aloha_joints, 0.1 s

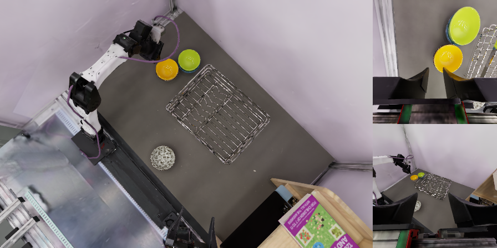R joints 43 37 84 -47 13 -1, 155 -216 473, 86 52 0, 52 -86 0, 89. L joints 12 114 100 -45 10 -2, 468 380 134, 52 -5 -85, 17 -97 16, 38. Camera 238 -79 1199, 11 11 -99, 73 -68 0
[0.218, 1.989, 1.741, -0.792, 0.167, -0.036, 0.43, 0.751, 0.644, 1.473, -0.815, 0.220, -0.016, 1.00]

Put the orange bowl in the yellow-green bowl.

[0.213, 2.001, 1.680, -0.707, 0.161, -0.041, 0.44, 0.751, 0.644, 1.473, -0.815, 0.220, -0.016, 1.00]
